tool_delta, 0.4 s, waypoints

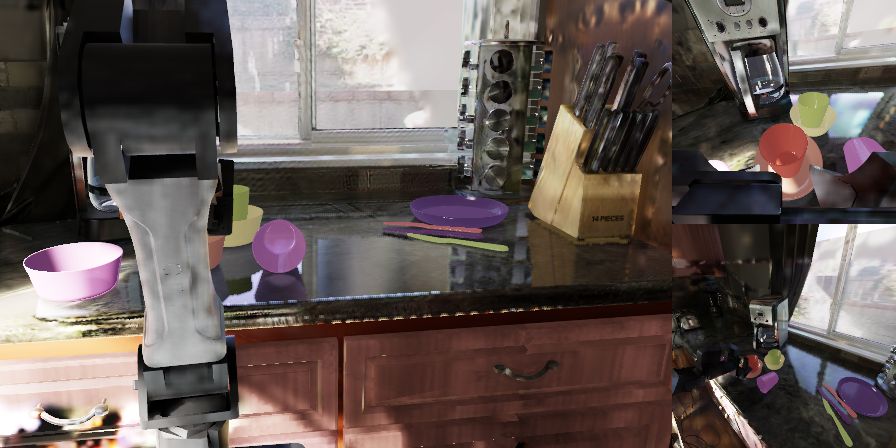R -215 231 782, -27 31 91, 96 11 24, 74. Camera 298, 0 27 96, 100 0 0

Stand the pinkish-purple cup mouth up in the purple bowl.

R531520439502501470485
